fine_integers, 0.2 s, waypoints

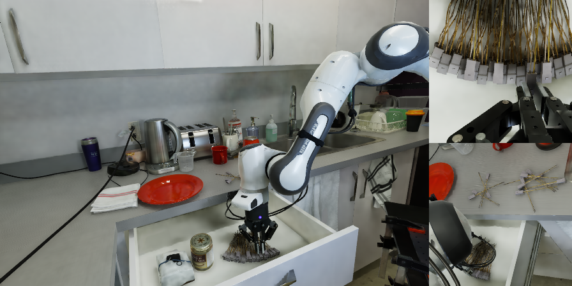R 562 156 -129, -10 9 -99, -82 -57 3, 11. Camera 368 707 383, 51 -83 -24, -86 -51 -7
56167,15593,-12903,-27460,14335,1981,1087

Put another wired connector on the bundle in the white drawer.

56771,15934,-14142,-27260,14375,1649,14
